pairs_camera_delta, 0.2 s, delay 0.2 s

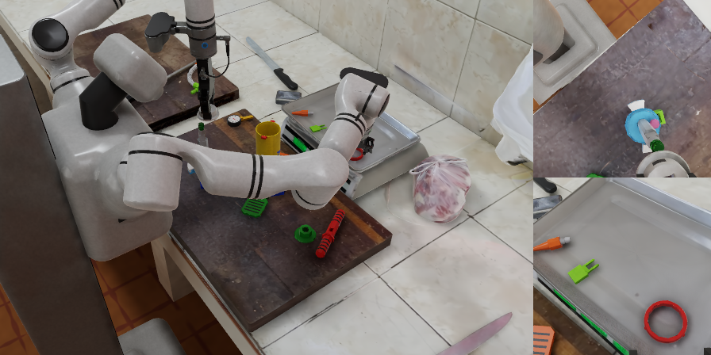R 201 -73 1312, 6 23 97, 97 23 -12, 59. L -130 -156 1247, 1 74 68, 8 -67 73, 40. Camera 1010, 0 -73 -68

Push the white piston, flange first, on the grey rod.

R: position x=+4 y=+12 z=+13 rotation rx=-3.2 ry=+0.9 rz=-2.5 grip=+1 | L: position x=+0 y=+0 z=+1 rotation rx=+0.3 ry=+0.1 rz=-0.1 grip=-15
